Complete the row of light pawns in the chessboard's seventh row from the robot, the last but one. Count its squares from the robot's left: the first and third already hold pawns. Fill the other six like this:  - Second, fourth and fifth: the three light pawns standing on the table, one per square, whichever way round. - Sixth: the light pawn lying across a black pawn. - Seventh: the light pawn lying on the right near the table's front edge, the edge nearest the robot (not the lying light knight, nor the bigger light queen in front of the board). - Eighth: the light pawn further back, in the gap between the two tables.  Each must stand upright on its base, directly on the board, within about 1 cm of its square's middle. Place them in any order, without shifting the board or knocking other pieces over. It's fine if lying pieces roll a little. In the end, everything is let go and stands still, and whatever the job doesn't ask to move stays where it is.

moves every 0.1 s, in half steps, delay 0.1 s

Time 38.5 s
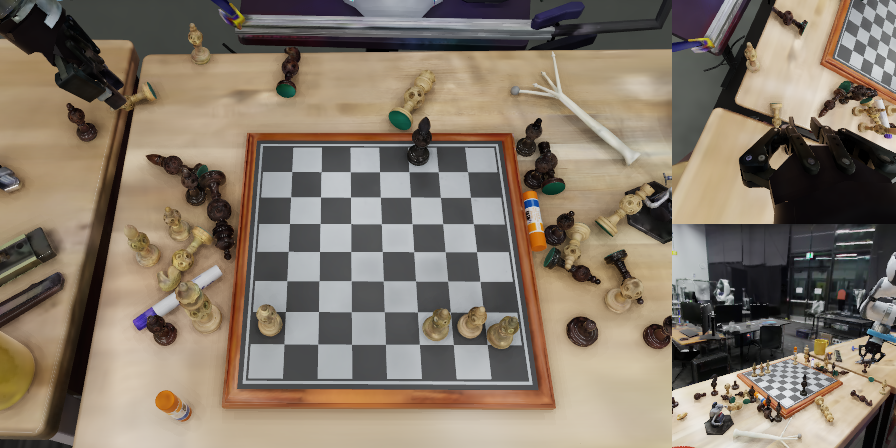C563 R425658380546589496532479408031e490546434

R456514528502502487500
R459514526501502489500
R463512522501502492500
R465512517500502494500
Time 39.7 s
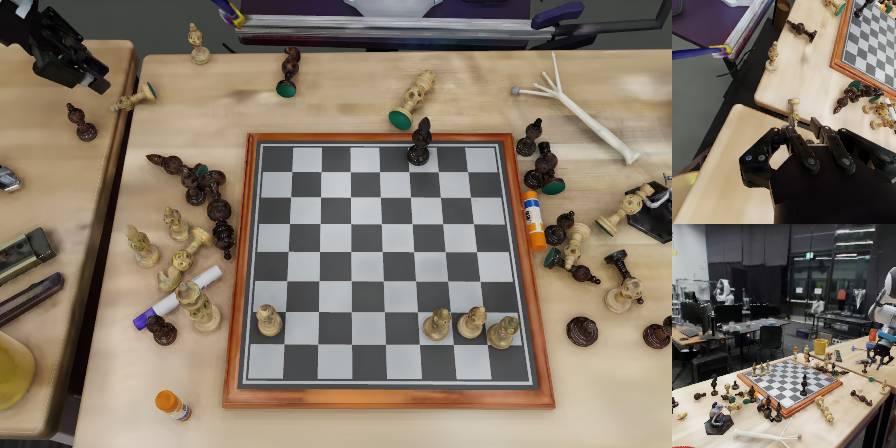C563 R419660387556583497530477408031e481553431

R483506504
R486506505
R490506504
R493504501
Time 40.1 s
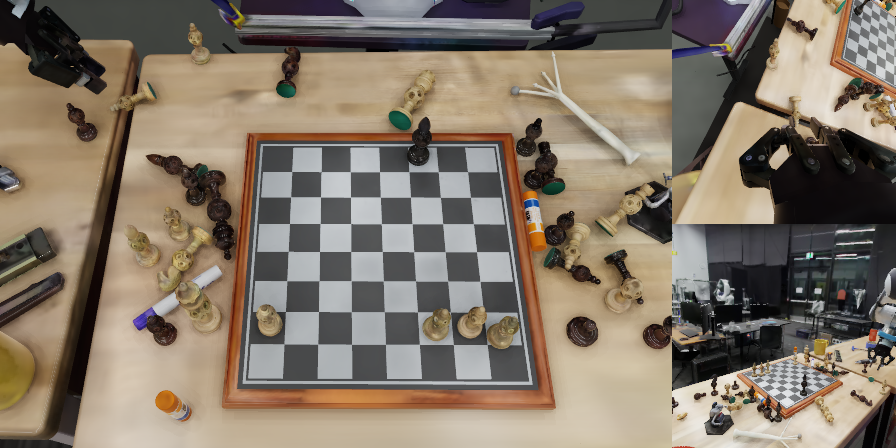C563 R417660388555583496529477407031e480553431

hold
hold
hold
hold
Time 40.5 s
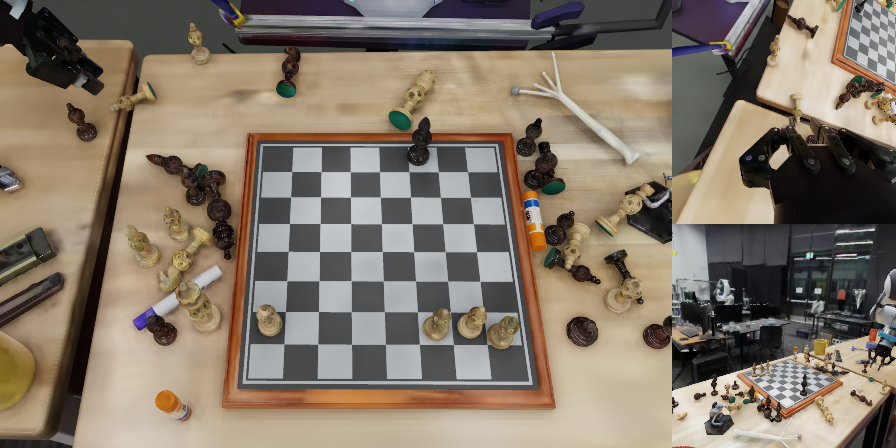C563 R416661388555583496529477407031e479555431

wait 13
R520524499500500484500
R539548496499500469500
R539564496499500472500
R529576496499500480500
R513560497499500490500
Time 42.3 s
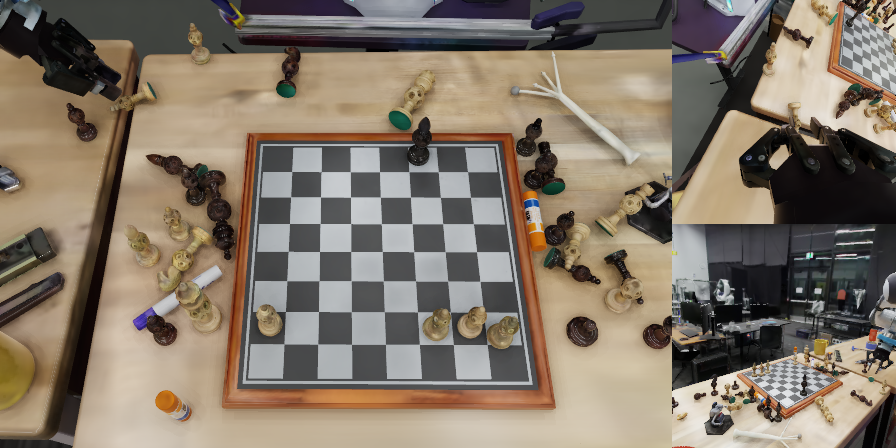C563 R423667388565576496526473407031e477557429

R506536495
R498516494
R492506494
R490506495
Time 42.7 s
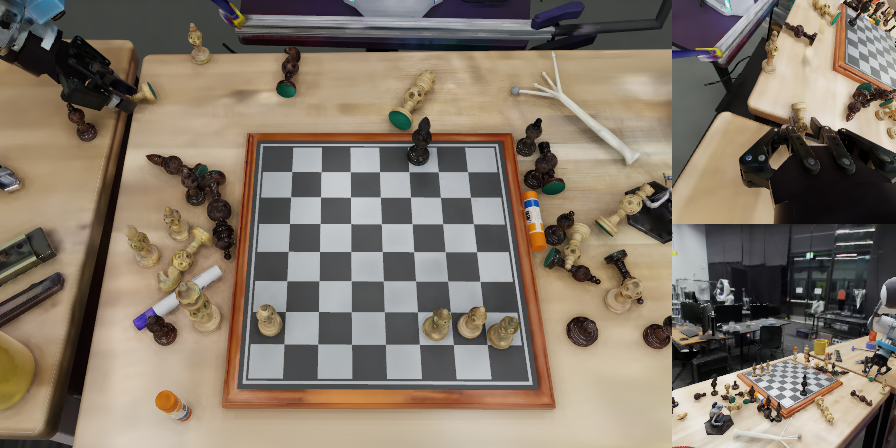C563 R425671388567574497526473407031e475560428

R490506495
R490506495
R490506495
R492508497
R493508498
R496506498498500501468
R499504498498500501468
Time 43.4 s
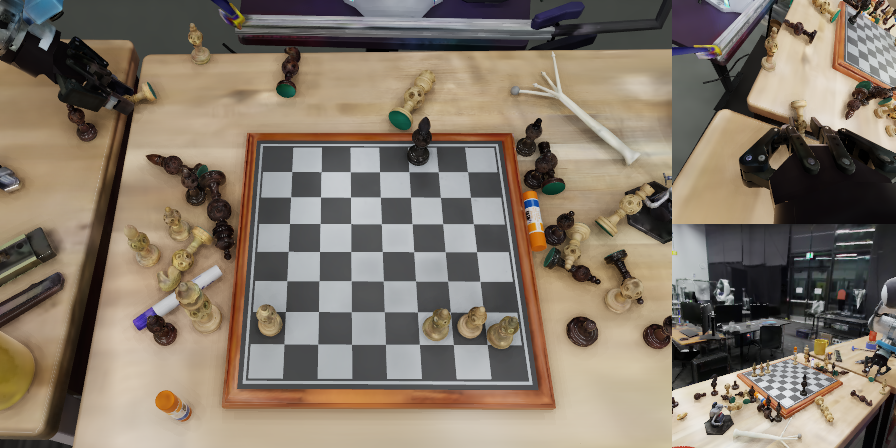C563 R424671387567575496525472407028e475560428

R499504498500500500471
R500502500500500500479
R500502500500500500479
R500502500500500500479
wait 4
R500494500
R500484500
R500438500502500517490
R500392500502500533490
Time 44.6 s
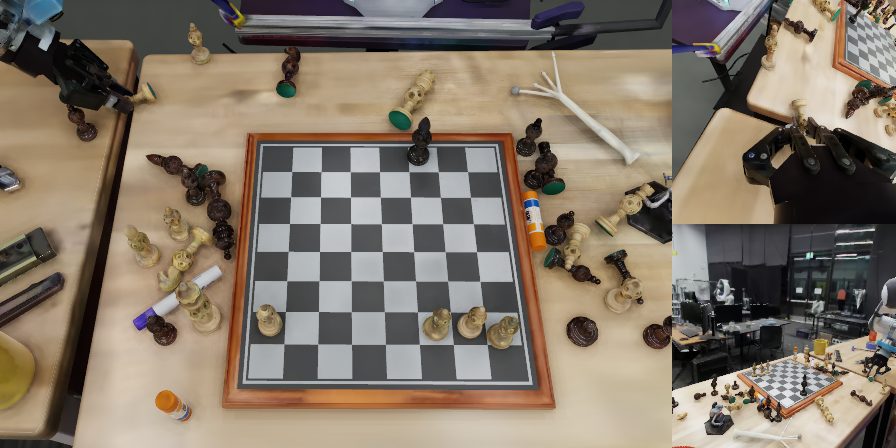C563 R423671387566575495526472407021e477558429

R512348492505500546490
R533320490506500553490
R544358496507502539490
R546412510504502523490
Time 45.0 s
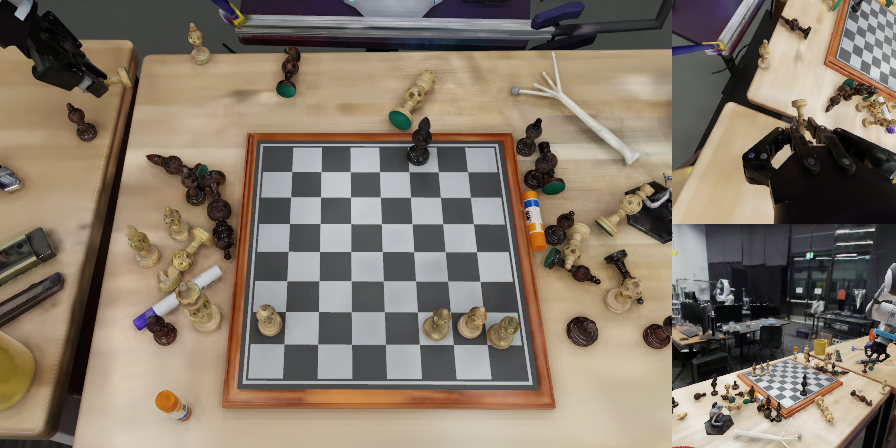C563 R421650381547588496533479408021e486549433

R538468525505504509490
R522502534505504503490
R515510532507504502490
R513504524507502502490
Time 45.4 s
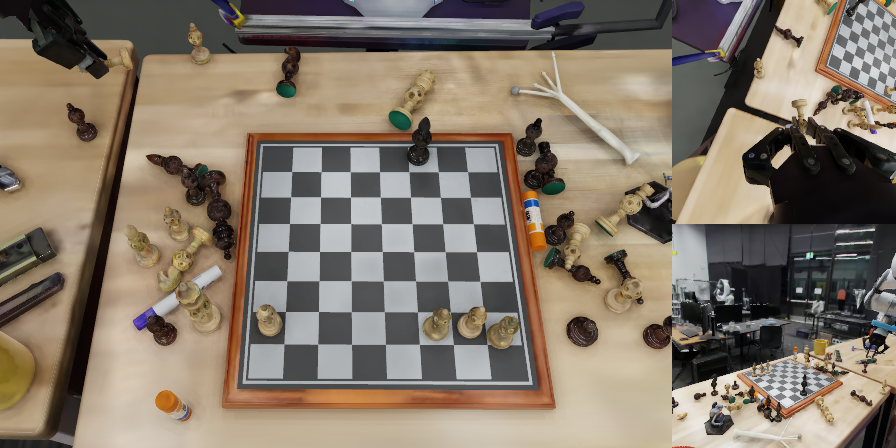C563 R424647382544590496532480408021e493542437

R512494516
R509488508
R507486502
R503490500
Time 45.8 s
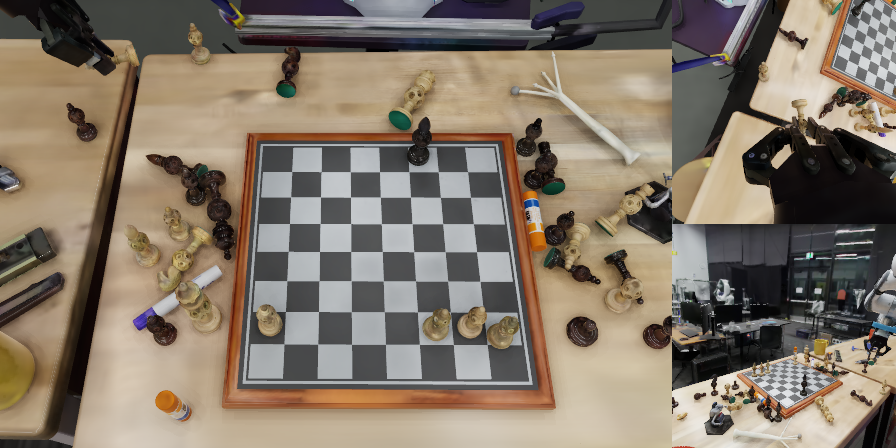C563 R425647384544590498532482407021e494542438

hold
hold
R497504500
R497504500
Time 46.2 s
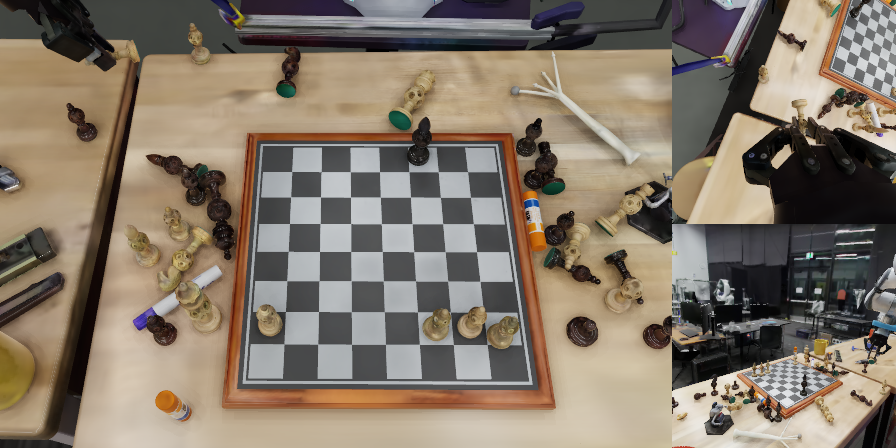C563 R426646385543590497532482407021e495541439

R497504500
R496504498
R496504498
R496504498
R496504498
R497502500
R497502500
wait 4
R519474467492500515490
R543448436487500530490
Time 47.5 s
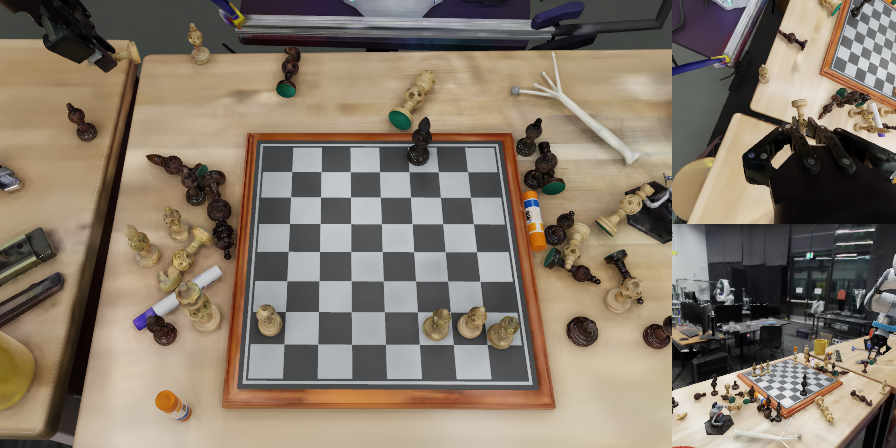C563 R425646384542591497532482407021e497540440

R571424411483502541490
R600404402481502545490
R613398407480502547490
R613400417477504547490
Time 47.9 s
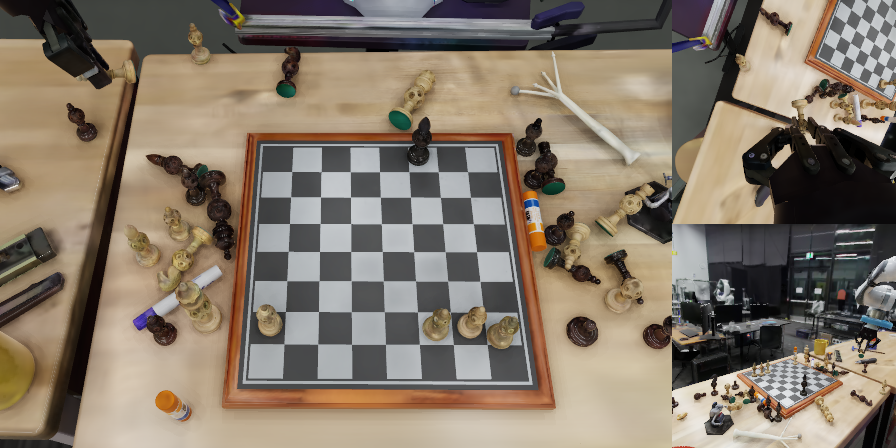C563 R431636367521597490537482409021e506535446

R602420435479504542490
R592438447482504537490
R580452454484504533490
R557472474490504522490
